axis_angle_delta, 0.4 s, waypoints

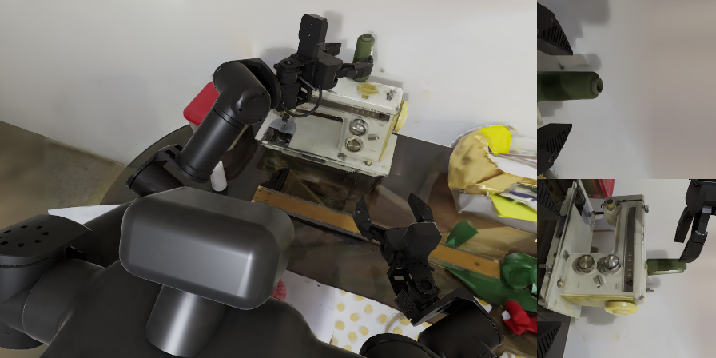R 474 -224 183, 93 34 -8, 35 -94 0, 108. L 711 -83 375, 89 -41 -20, -41 -91 2, 80. Camera -70 -112 822, 61 19 -77, 30 -95 0

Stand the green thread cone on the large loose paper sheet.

left position: 6.5 -2.2 -1.8; rotation: 0.86 0.17 0.49 0.9; gripper: 8.0
